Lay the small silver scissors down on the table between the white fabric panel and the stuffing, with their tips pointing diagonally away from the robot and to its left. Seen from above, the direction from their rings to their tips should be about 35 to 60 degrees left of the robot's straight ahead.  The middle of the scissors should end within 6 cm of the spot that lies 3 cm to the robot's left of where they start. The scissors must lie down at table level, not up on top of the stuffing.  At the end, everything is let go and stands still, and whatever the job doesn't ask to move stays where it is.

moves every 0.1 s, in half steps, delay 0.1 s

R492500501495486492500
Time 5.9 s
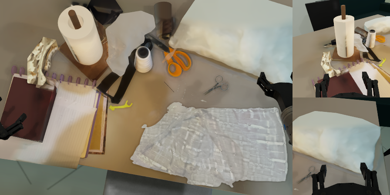C577 R587708313503561580600496499072e594695186 L418705290553526581583503445072e419671166

R486500501491472487500
R484500503489466483492
R482502505489466481492
R476502506489464481491e593436539
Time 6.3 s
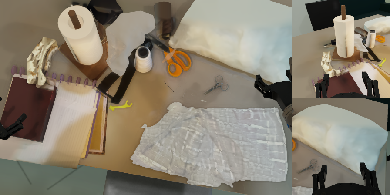C577 R584709313494566575597488519068e606689190 L418705290553526581583503445072e419671166

R474502504489464483495e587428544
R476502506491466481494
R472504506491466481500
R469504508491466481494
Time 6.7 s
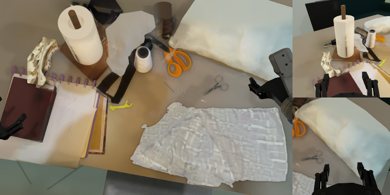C577 R577710313484573566587480544059e621676199 L418705290553526581583503445072e419671166

R471504508491466483495
R469508508491466483493e533436564
R471510510491466481495e523440566
R471514510491466481494
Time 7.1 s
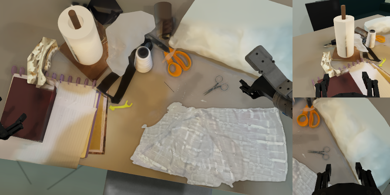C577 R570712314477580555571474566051e627666210 L418705290553526581583503445072e419671166

R471516510491466483500
R469520508491466483494
R471522508491466483495
R475528508489466483493
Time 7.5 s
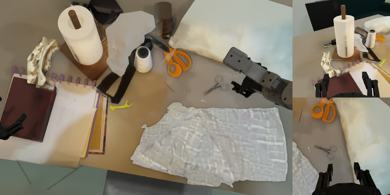C577 R563717315475587543549473583044e628658222 L418705290553526581583503445072e419671166

R479530508489466483495
R482530507491466483494
R484532505491466483500
R488534505491466483494
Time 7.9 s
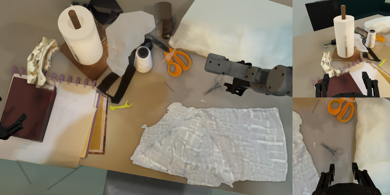C577 R558723315477593530523475594037e624654233 L418705290553526581583503445072e419671166

R490534505489466483495
R494534504489466481495
R496532504491466481500
R498528504491468483500
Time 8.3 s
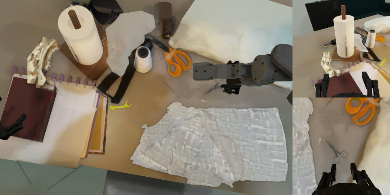C577 R556730315483597517496482598031e618651243 L418705290553526581583503445072e419671166

R500524504491472485500
R502516504493480490500e476476530
R502514502495482490500e478474528
R506512506495480486500
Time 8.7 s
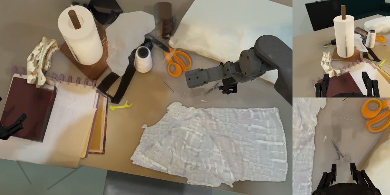C577 R556735315488599508476489597030e612648250 L418705290553526581583503445072e419671166

R502514504493478488500
R502508504495486492500
R504508502495484490500e476478524
R502512502493474486500e464472531
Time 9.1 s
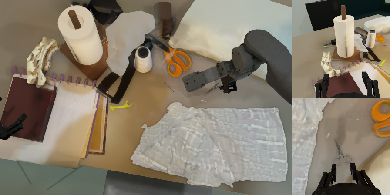C577 R556738315494600503463495593030e607646254 L418705290553526581583503445072e419671166

R504508506495480488500
R504502504498492494500
R504500502
R504498502
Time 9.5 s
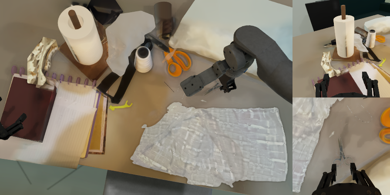C577 R556739315500600500453500588030e603643258 L418705290553526581583503445072e419671166

R504498502
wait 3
R498504500
R496510496
R494514494
R491516493e492492507
R491514493e493486509
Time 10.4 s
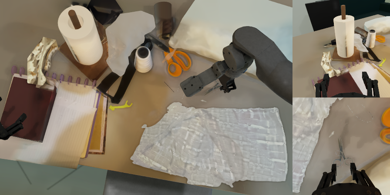C577 R556741315500600500453500588030e603643258 L418705290553526581583503445072e419671166

R498510498
R496510498
R494512496
R493516492
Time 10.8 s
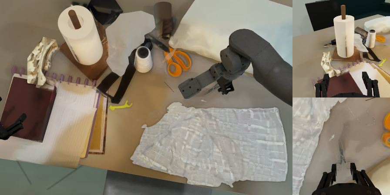C577 R555742314500600500453500588030e601642259 L418705290553526581583503445072e419671166

R493518492e492494505
R494516494e490492507
R498510500
R498512500
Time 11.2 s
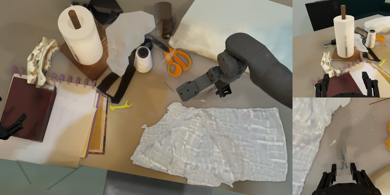C577 R554745313500600500453501588030e600641260 L418705290553526581583503445072e419671166

R496512496
R496514494
R496516496
R496516496
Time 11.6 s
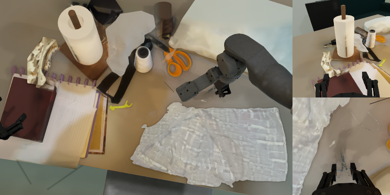C577 R554747313500600500453500588030e599642260 L418705290553526581583503445072e419671166

R498512496
R498510498e492496505
R498512498e492494505
R498508500
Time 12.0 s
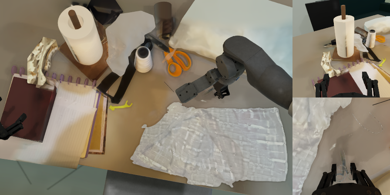C577 R554749313500600500453500588030e599643260 L418705290553526581583503445072e419671166

R500500500
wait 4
R498504500
R498506500
R498508500500500500486
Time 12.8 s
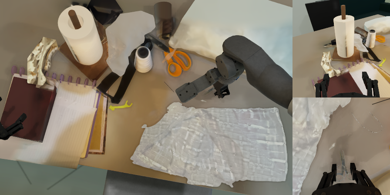C577 R554750313500600500453500588029e598642261 L418705290553526581583503445072e419671166

R498508498500500500486
R500506496500500500483
R500504498500500500490
R500504498500500500487
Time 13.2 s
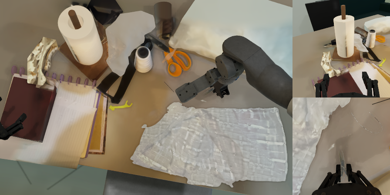C577 R554750313500600500453500588011e598642261 L418705290553526581583503445072e419671166

R500504498500500500491
R500496498500500500492
R500488498500500500493
R500474500500516500493
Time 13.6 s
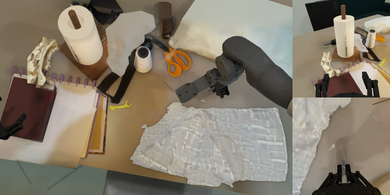C577 R554750313500600500453500588008e598642261 L418705290553526581583503445072e419671166

R498460504500532502493
R496470504500520502493
R496486504
R498496502
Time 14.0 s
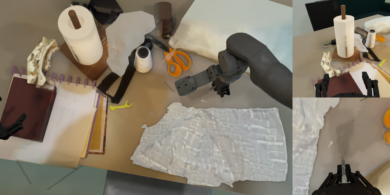C577 R554745313500600499466501594008e600640260 L418705290553526581583503445072e419671166

R498496502
R498496502
R498496502
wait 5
R496500500500516500493
R494500500500534500493
R490502501500538500493
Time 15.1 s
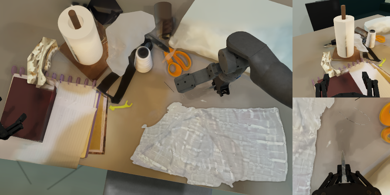C577 R554744314500600500474500596008e600641260 L418705290553526581583503445072e419671166

R488504501500536500493
R486504503500538502493
R488504503500538502493
R490506503500538500493
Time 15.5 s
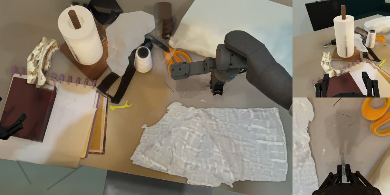C577 R551744314500600500501500600008e599643260 L418705290553526581583503445072e419671166

R488506503500538500493
R486508503500538500493
R486510503498538500493
R488512501498538500493
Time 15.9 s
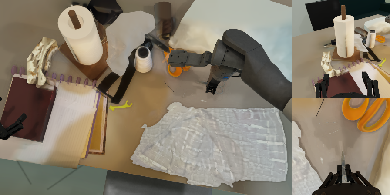C577 R549745315500600500528500596008e598648259 L418705290553526581583503445072e419671166

R490514503500540500493
R492516499500540502493
R492518497498538502493
R498516498498538500493
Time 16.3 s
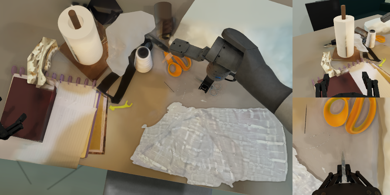C577 R546747315498600500554501584008e595653259 L418705290553526581583503445072e419671166

R511512507502540494492
R515510509502544494492
R514510503500544494492e492488507
R512508503500526496492
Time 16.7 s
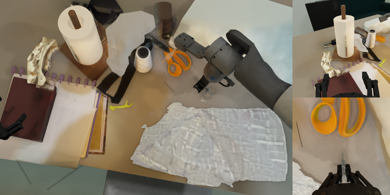C577 R545749315498600499574502567008e594649261 L418705290553526581583503445072e419671166

R510508503502508498492
R506508502
R504510498e489476511
R502512498e485468515
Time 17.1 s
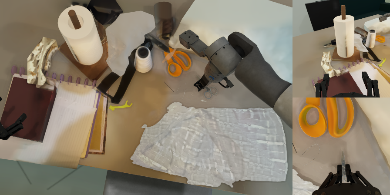C577 R546750316498600500579501561008e593648261 L418705290553526581583503445072e419671166

R512508503
R500500500500500500492
R500500500
hold
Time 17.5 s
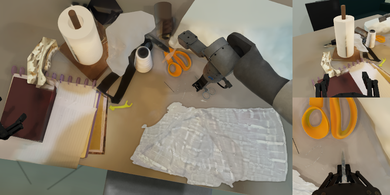C577 R545750316498600500579502561008e592644263 L418705290553526581583503445072e419671166

R504502502
R504500502502500498514
R504498502502500498510
R502494500500500500518
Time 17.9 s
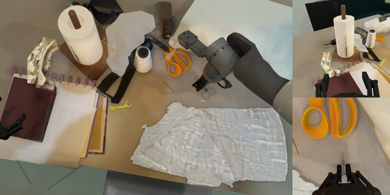C577 R545750316498600500579501561013e592644263 L418705290553526581583503445072e419671166

R502494500500500500511e491468511
R502478500500500500512e493454513
R506462502500498496506
R504436504500498498523
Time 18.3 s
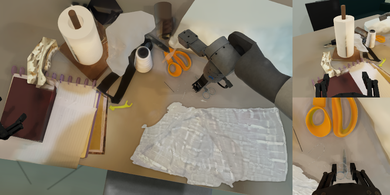C577 R545747315497600500579502561030e591638264 L418705290553526581583503445072e419671166

R502418502502500500520
R500426506502500500533e508434499
R500446504502498500522e494438502
R506474504502498496513
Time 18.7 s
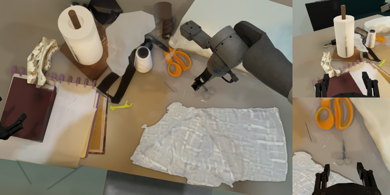C577 R545734315497600499579503561064e594629264 L418705290553526581583503445072e419671166

R504492502
hold
R504502500
R504502500
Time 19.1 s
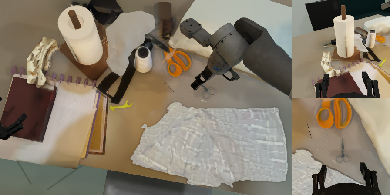C577 R545731316498600500579502561071e593625264 L418705290553526581583503445072e419671166

R504502500
hold
hold
hold
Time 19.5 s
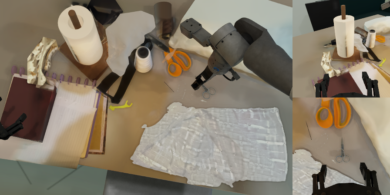C577 R545731316498600500579502561071e593625264 L418705290553526581583503445072e419671166

hold
hold
hold
hold
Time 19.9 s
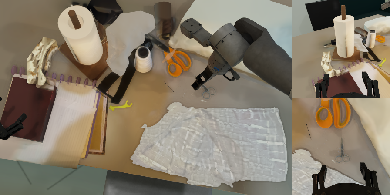C577 R545731316498600500579502561071e593625264 L418705290553526581583503445072e419671166

hold
hold
hold
hold
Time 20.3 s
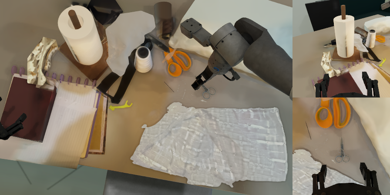C577 R545731316498600500579502561071e593625264 L418705290553526581583503445072e419671166

done
